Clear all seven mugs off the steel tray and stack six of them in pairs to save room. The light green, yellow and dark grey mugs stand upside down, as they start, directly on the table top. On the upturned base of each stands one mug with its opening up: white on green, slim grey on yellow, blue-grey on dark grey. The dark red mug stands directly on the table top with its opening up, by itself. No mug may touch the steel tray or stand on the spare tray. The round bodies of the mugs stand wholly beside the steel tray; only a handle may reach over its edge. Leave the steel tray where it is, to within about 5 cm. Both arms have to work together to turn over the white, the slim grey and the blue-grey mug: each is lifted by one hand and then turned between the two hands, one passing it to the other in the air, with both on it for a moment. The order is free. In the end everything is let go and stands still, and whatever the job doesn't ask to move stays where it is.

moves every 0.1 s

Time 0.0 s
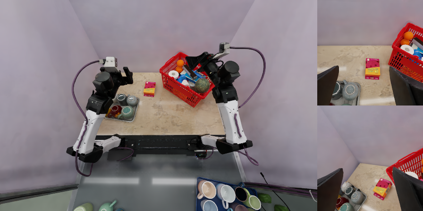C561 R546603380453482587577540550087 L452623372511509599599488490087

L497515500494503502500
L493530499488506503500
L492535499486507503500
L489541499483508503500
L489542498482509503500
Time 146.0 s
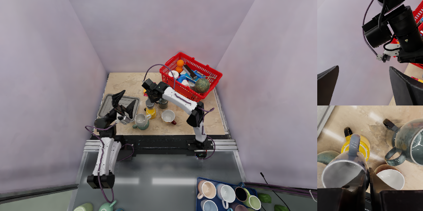C561 R491694366478588541587499549007 L461642343576465555552584483087

R491526495499500504495
R493531493499499503495
R495523493499499503495
R495513495500499505495
R497505495500500504495
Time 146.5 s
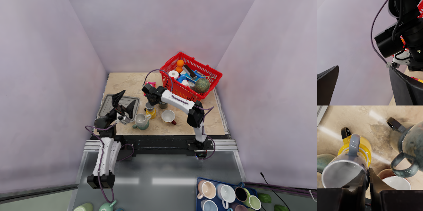C561 R491704365479589540587499549007 L461642343576465555552584483087

R501506493
R502506492498500501540
R503505492497500500540
R508489493497500499540
R513472493496499499509
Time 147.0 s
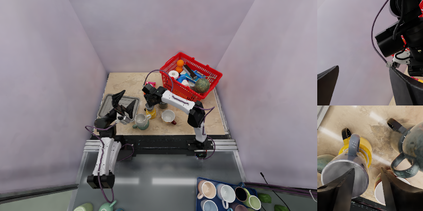C561 R490704365478589541587499549047 L461642343576465555552584483087

R517456495496500498505
R520448497496500498500
R530460495496500496500
R541479493495500494500
R538502490493499492500
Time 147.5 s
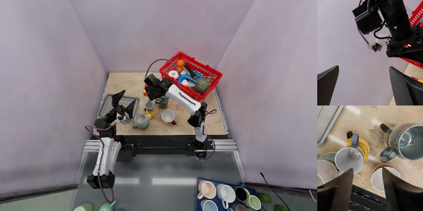C561 R495683367475586544588501547051 L461642343576465555552584483087

R528503489494498494500
R517500488495497496500
R512502490496497497500
R510504491496497497500
R509503492496498498500
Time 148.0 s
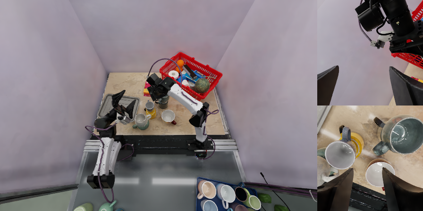C561 R498683366478588542588499547051 L461642343576465555552584483087

R508503492497498498500
R506502493497499499500
R504501496
hold
hold
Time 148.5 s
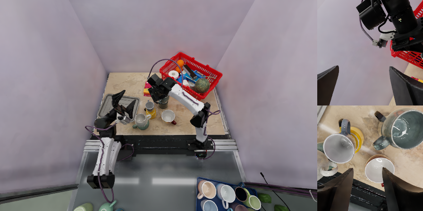C561 R500684364478589539587500549051 L461642343576465555552584483087

R500501502
hold
hold
hold
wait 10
R500502500
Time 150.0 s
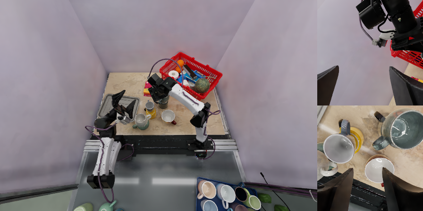C561 R500683364478589539587500549051 L461642343576465555552584483087

done
